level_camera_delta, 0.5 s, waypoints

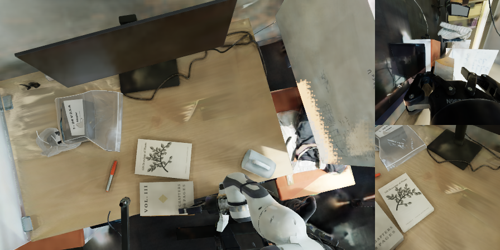R -32 1383 -243, -93 30 -19, -30 -95 -6, 84. Camera 1408, -1 100 9, 100 1 0

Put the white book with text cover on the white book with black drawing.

R500500498500500500460
